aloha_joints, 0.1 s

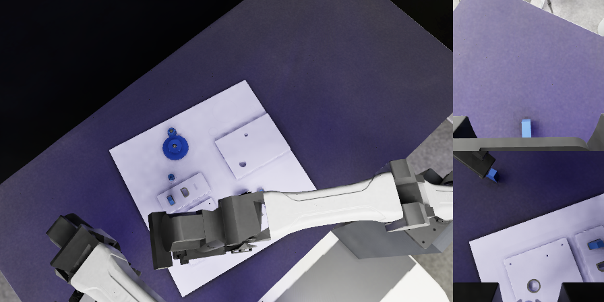R joints 55 139 133 -58 -1 -1, 306 192 86, 23 37 -90, 84 -55 -1, 13. L joints 12 121 99 -75 -28 -105, 369 376 65, -21 44 -88, 90 44 1, 41. Camera 236 198 880, 22 -20 -95, -68 -73 0
[0.216, 2.111, 1.720, -1.301, -0.493, -1.841, 0.55, 0.959, 2.431, 2.319, -1.007, -0.023, -0.025, 0.18]

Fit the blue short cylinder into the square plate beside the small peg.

[0.213, 2.105, 1.717, -1.323, -0.451, -1.873, 0.55, 0.955, 2.451, 2.258, -0.909, -0.003, 0.009, 0.00]
